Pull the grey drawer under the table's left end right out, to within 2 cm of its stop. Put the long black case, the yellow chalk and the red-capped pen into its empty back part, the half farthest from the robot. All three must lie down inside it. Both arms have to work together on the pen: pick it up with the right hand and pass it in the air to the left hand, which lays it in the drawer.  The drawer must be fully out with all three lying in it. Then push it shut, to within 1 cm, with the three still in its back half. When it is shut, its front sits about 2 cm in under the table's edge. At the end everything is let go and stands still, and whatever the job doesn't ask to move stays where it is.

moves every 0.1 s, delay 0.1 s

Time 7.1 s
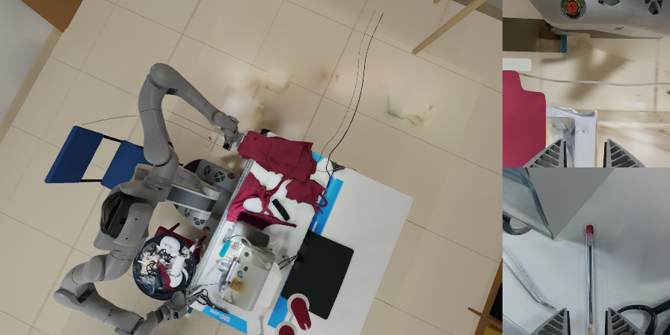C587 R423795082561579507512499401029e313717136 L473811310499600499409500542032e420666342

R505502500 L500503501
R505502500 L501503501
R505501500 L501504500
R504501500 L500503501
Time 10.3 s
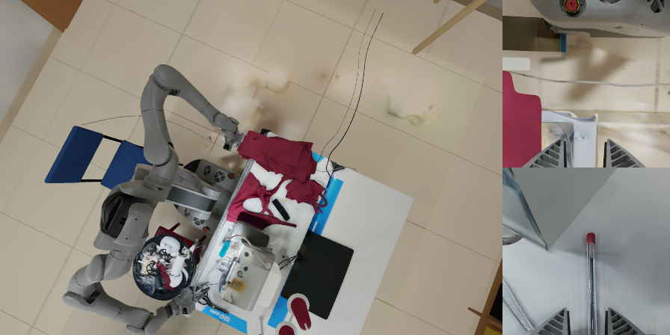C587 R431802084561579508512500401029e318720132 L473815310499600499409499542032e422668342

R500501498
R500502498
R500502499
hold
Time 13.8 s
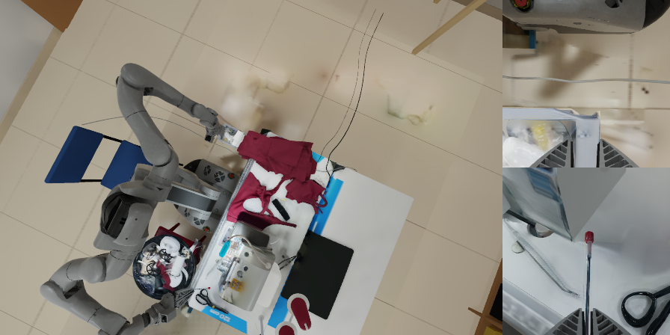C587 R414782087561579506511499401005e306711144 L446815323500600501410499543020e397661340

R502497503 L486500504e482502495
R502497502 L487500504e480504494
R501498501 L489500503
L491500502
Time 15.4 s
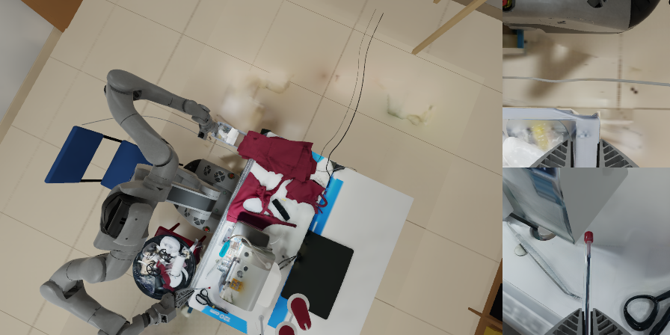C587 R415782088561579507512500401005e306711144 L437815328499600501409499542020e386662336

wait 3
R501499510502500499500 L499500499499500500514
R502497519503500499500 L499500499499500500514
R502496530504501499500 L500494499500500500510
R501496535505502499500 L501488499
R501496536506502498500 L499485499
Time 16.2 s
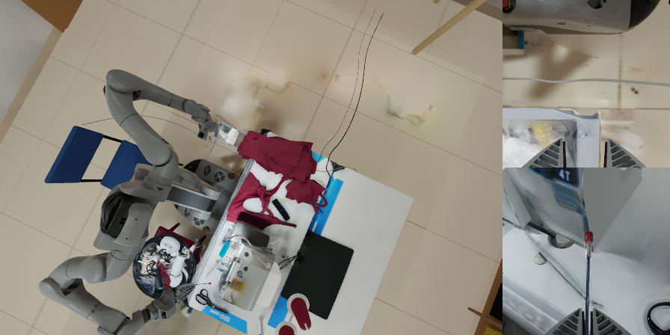C587 R416780097563577510511504401005e305711148 L437814327499600501410499543033e385661335

R500498522504501499500 L497490500e489497494
R500499524504502499500 L498482495498501499511e484493490
R502497532505502499500 L503472491498503497511
R502496538506502499500 L500467489498503498506
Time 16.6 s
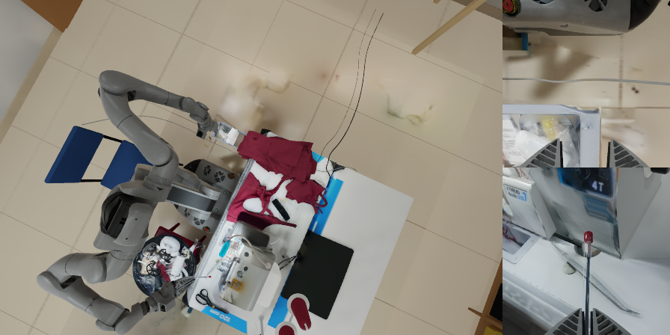C587 R416778108565575514510510401005e303710155 L438807326501600500410501544040e381658332

R501498525504501499500 L498478492
R502499525504501499500 L500486485497504497500e478500485
R505497532505502499500 L504487476495507493500e471505481
R505496537506502499500 L507487474494508491500
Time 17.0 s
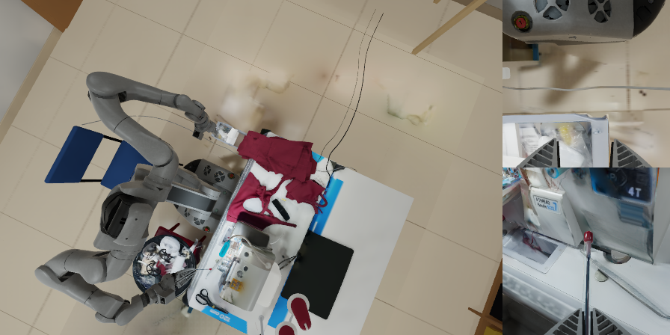C587 R418776120567573517508516402005e301709162 L438799321505600496413506549043e375652327

R503499525504501499500 L504491484497505495500
R504499525504501499500 L503491484497505495500
R508497531505502498500 L505490478496507493500e481506484
R509497536506502498500 L504489475495508493500e478508482
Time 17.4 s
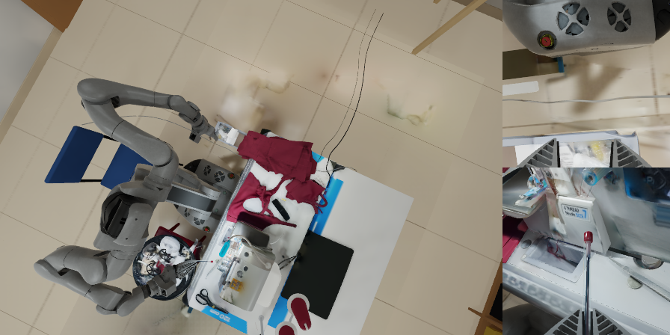C587 R420775132569570521507522403005e301709168 L440795312513598489419517556043e368652321

R505499524504501499500 L505492483497506495500
R507498523504501499500 L505492483497506494500
R511498530505502499500 L506490477496507493500
R513497535506502498500 L506488473495508492500
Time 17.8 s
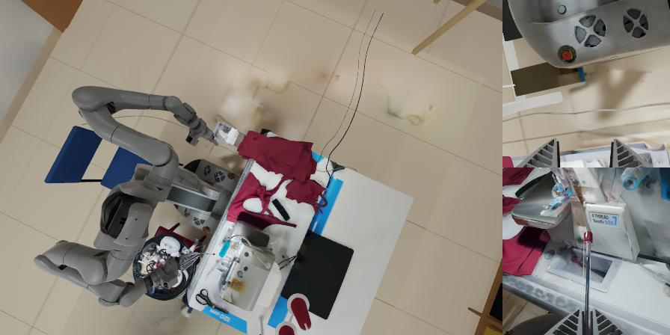C587 R424774143571567524506529404005e301708175 L442791303520596482426528562043e363654316

R508498523504501499500e498492507 L504492483497506495500
R509499522504501499500e498493503 L504493483497506495500
R514499530505501499500 L506490477496507493500e490508489
R517497534506501498500 L506488473494508492500
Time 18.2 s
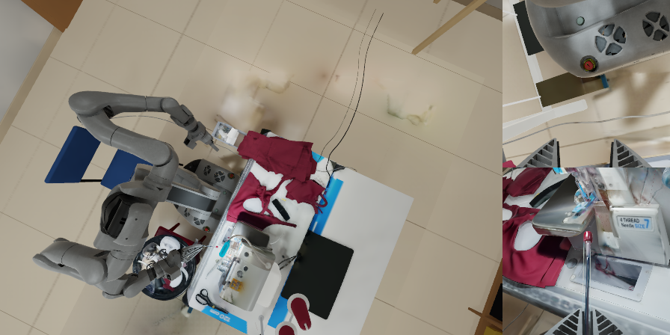C587 R428773154572563527505535406005e301706178 L445787294527593474435537567043e359655312

R511498522504501499500 L504493483496505495500
R512499520503501499500 L503493483497506495500
R517499527505502498500e500500502 L505490477496508493500
R519499529505502498500e501501501 L506489473495508493500e496503494
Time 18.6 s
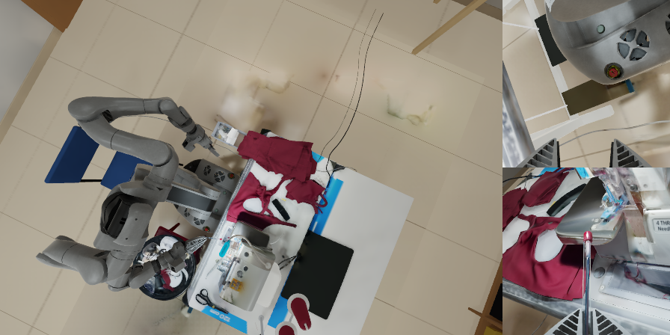C587 R434772165574559531504542409005e302707181 L446784286532588465446547570043e356658309

R512499521503500499500 L504493482497505495500e500497499
R513498521503500498500 L503493482497506495500
R517499527505501498500 L505490479496507494500
R520498528505502498500 L505489474495508493500
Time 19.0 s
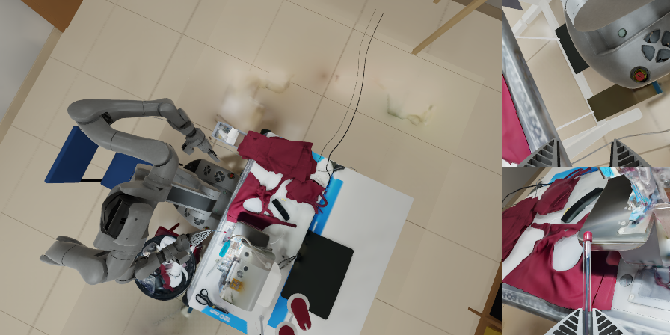C587 R440772176576555533503548413005e302708182 L449780277536583457457555571043e355659307

R514499518e502505496 L503493482497506495500
R513500518502500499500e501505494 L504492482496506495500e501498501
R518498528505500498500 L505490477495507493500e502498503
R520498530505501497500 L505489474495508492500
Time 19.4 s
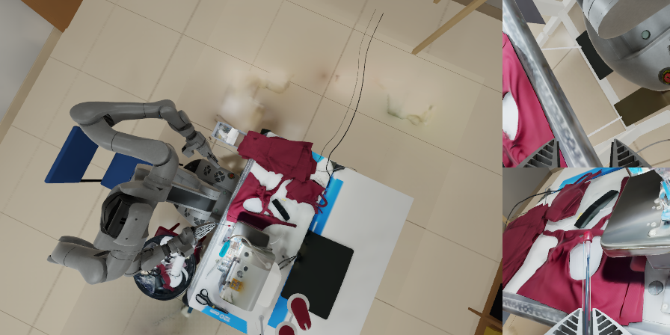C587 R447771186578551536503554416005e304711182 L450776268538577448469563571043e354662306

R513501517 L504493484497505495500
R513501516502501499500 L505492480497506494500e502502505
R517500524504502499500 L506488471495510492500e504504508
R516500521504502498500 L506488473495509492500
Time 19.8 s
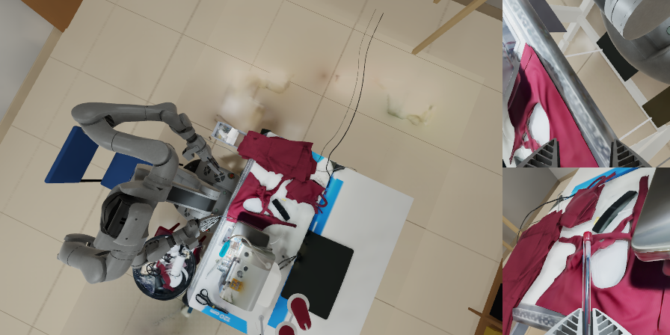C587 R453770196580547538503559420005e306714184 L452772258540570440482570569043e354664307

R512501512e504507498 L506489472495509492500
R509502508501501499500e503507496 L508487469494509491500e506511512
R506500508 L507488472495508492500e508508513
R504500504 L507488473495509491500
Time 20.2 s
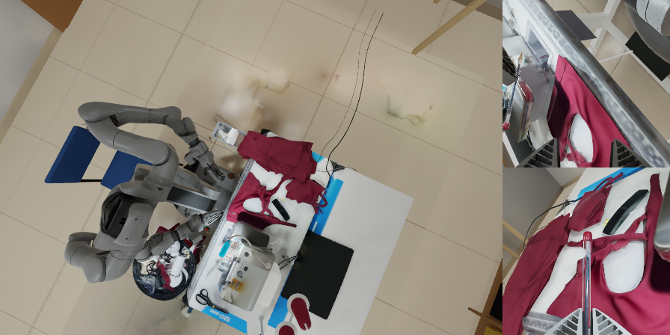C587 R457770202581544538503562422005e307717184 L455767247539560430498576565043e355668311

L507486469494510490500
L508487472495509492500
L508490472495508493500e512521516
L509491467495509492500
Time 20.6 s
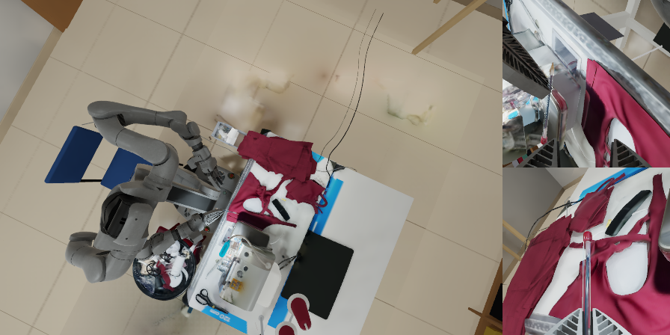C587 R458770202582544538503563422005e308718184 L457763235536550421515580558043e358676316

L510492467495509491500
L511498467497506493500
Re498501493 L513504467498504496500
Re498500492 L513506468498503496500
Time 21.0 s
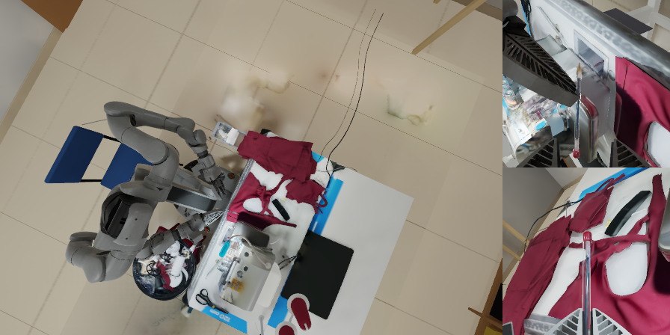C587 R458771202581544538503562422005e308718184 L460761221532542415527582551043e364688321

R500498501 L508503477498502497500
L508506484e514517507
L508508485e515516507
L507507486
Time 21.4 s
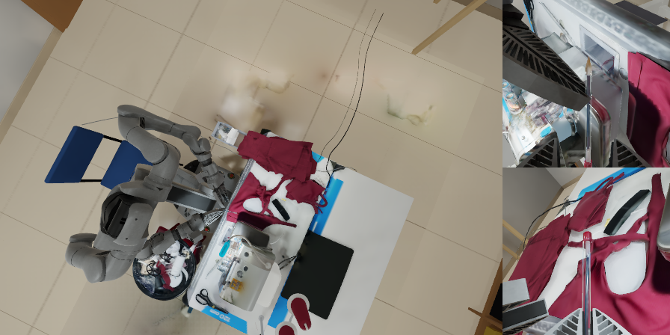C587 R458771202581544538503562422005e307718183 L463763212531540414530582549043e369698322

L506505488
L505504491
L504505493
L503505495
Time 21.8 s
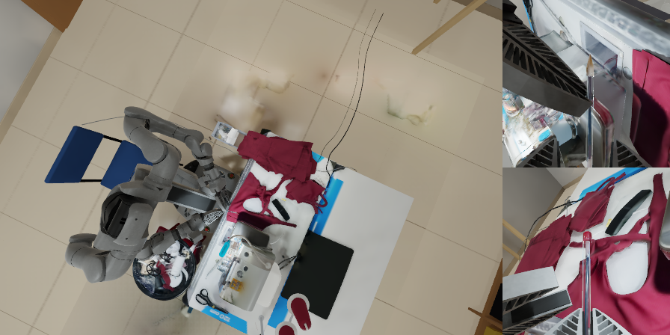C587 R458770203581544538503562422005e307718182 L465765207532539414531582548043e372704323

Re499501493 L503505496
Re499501492 L502505497
L501504497
L501504497
